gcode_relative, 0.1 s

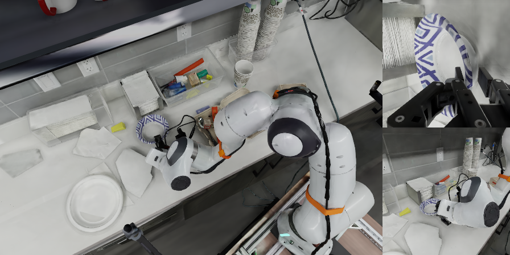R 641 208 27, 77 -22 -59, -57 17 -81, 27. Camera 173 421 1119, 34 -30 -89, -65 -76 1

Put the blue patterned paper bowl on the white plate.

G91 G1 X0.2 Y0.1 Z0.5 A0.0 B0.0 C0.0 S14.5
